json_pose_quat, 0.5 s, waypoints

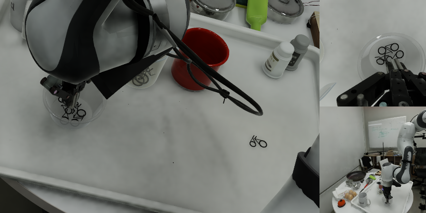R 424 223 45, 0 0 -100, -86 51 0, 1. Camera -93 177 705, 64 -11 -76, 14 -95 26
{"arm": {"position": [0.424, 0.223, 0.045], "rotation": [0.002, 0.497, -0.868, -0.001], "gripper": 0.001}}

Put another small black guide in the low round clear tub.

{"arm": {"position": [0.423, 0.222, 0.045], "rotation": [0.003, 0.497, -0.868, -0.002], "gripper": 0.016}}
